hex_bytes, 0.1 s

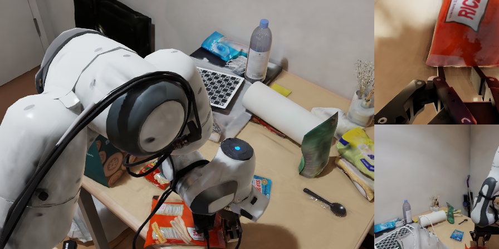R 108 952 519, 1 100 0, -18 1 98, 40. Camera 971, 0 72 70, 100 0 0

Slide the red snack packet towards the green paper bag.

8228128078008017EA8BA
